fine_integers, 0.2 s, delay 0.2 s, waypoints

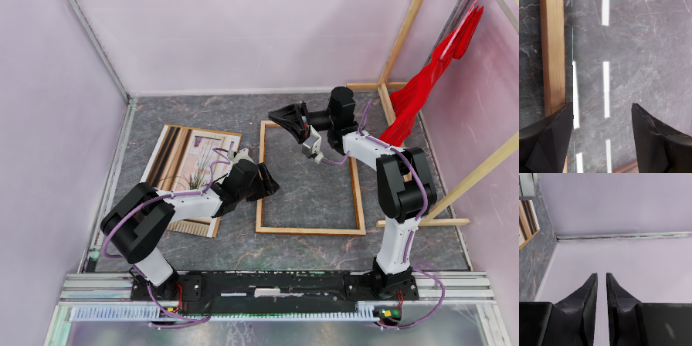R 415 -6 258, -16 99 0, 5 0 100, 10. L 297 10 55, 63 -46 -63, -2 -82 58, 56. Camera -163 10 952, 50 3 -87, 0 -100 -3
41481,-648,25805,1085,-21146,-21156,1035,29749,1042,5479,23955,2383,8543,5647

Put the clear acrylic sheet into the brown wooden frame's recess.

41476,-646,25812,1108,-21210,-21056,1015,30283,3839,5850,23932,2359,8887,5738
